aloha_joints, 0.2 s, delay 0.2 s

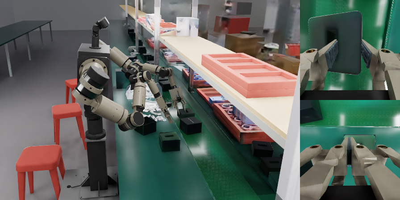R joints 148 -102 41 98 15 -123 -123, 431 -238 157, 44 0 -90, 0 -100 0, 0. L joints -146 -105 135 -39 -31 63 47, 603 158 44, 26 -31 -91, -96 -12 -24, 39. Camera 93 -1769 858, 13 93 -34, 99 -14 0
[-2.554, -1.833, 2.361, -0.676, -0.532, 1.097, 0.825, 0.51, 2.586, -1.786, 0.715, 1.709, 0.260, -2.153, -2.138, 0.00]

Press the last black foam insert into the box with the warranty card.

[-2.493, -1.696, 2.375, -1.142, -0.620, 1.380, 0.880, 0.00, 2.586, -1.786, 0.715, 1.709, 0.260, -2.153, -2.138, 0.00]
